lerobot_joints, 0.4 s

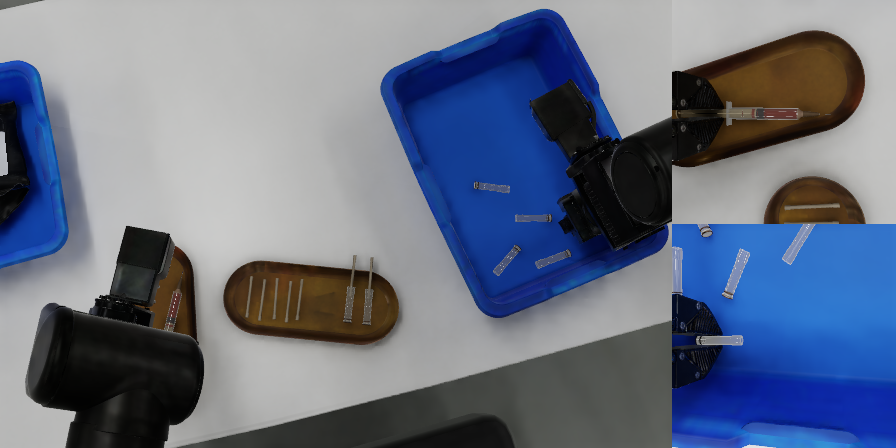R joints -33 -34 51 -61 -64 63 -25, 372 -352 19, 4 -20 -98, 20 -96 21, 8. L joints -14 5 -24 -78 -23 82 -32, 337 189 19, 1 0 -100, -44 -90 -1, 7. Camera 255 -4 1021, 18 -5 -98, -25 -97 0
{"right_j1.pos": -33.2, "right_j2.pos": -34.2, "right_j3.pos": 50.5, "right_j4.pos": -61.4, "right_j5.pos": -64.4, "right_j6.pos": 62.9, "right_j7.pos": -25.0, "right_grip.pos": 8, "left_j1.pos": -14.3, "left_j2.pos": 5.3, "left_j3.pos": -23.9, "left_j4.pos": -78.0, "left_j5.pos": -23.1, "left_j6.pos": 82.2, "left_j7.pos": -32.1, "left_grip.pos": 7}

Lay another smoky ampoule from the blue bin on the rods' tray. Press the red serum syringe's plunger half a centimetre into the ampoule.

{"right_j1.pos": -30.7, "right_j2.pos": -39.2, "right_j3.pos": 45.3, "right_j4.pos": -73.4, "right_j5.pos": -72.8, "right_j6.pos": 69.3, "right_j7.pos": -34.8, "right_grip.pos": 0, "left_j1.pos": -14.2, "left_j2.pos": 5.4, "left_j3.pos": -24.0, "left_j4.pos": -78.4, "left_j5.pos": -23.1, "left_j6.pos": 82.5, "left_j7.pos": -32.1, "left_grip.pos": 0}
